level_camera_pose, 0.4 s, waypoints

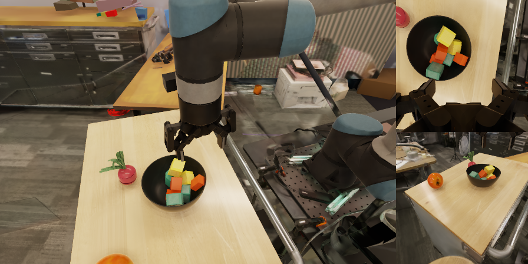R 8 351 347, 3 100 8, 93 -6 37, 85. Camera 547, 0 65 76, 100 0 0
R502588337503600508593494537085

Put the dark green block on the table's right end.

R484607328507599510599493509085
